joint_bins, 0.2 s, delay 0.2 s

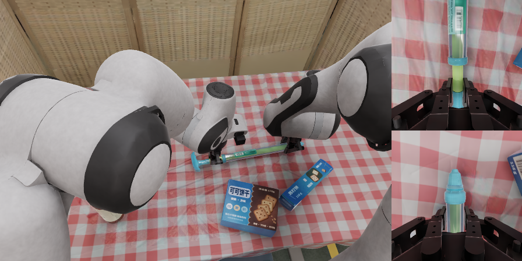R joints -10 23 -2 -136 2 158 26, 491 -358 28, -1 0 -100, -100 -10 1, 25. L joints -29 30 -7 -121 8 151 -2, 465 -93 36, 0 0 -100, -100 -10 0, 16. Camera 13 18 837, 58 -7 -81, -11 -99 1

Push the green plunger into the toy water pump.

128 128 129 128 128 130 128 186 129 128 128 128 129 128 128 1
